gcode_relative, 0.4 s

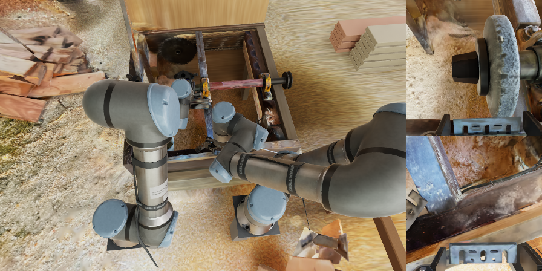R 261 -150 50, -4 -4 -100, -33 -94 6, 83. L 591 -17 26, 49 -6 -87, -4 -100 5, 82. Camera -153 -47 1011, 47 -2 -88, -9 -100 -2

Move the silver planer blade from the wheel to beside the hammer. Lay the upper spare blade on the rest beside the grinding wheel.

T1 G91 G1 X0.0 Y0.0 Z-1.3 A0.0 B0.0 C0.0 S82.6
T2 G91 G1 X0.3 Y-0.1 Z2.8 A0.0 B0.0 C0.0 S63.6
